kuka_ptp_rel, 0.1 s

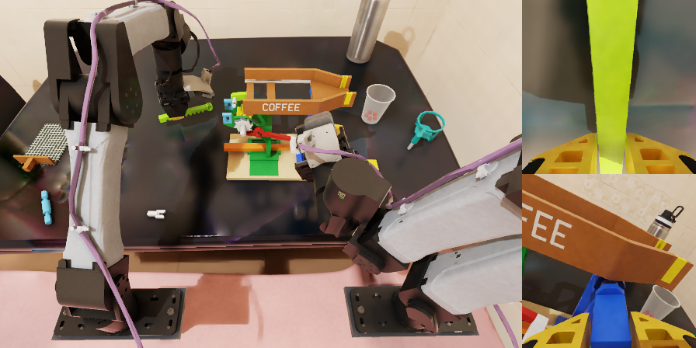R joints 52 82 8 75 52 -26, 277 -109 164, 100 -1 0, -1 -90 44, 21. L joints -5 141 124 -76 -7 64, 465 226 38, -4 13 -99, -94 -35 -1, 14. Camera -81 11 547, 57 -1 -82, -1 -100 0

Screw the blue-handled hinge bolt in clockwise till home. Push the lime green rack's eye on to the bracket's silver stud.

R: GRIP(0.0)
L: GRIP(0.0)
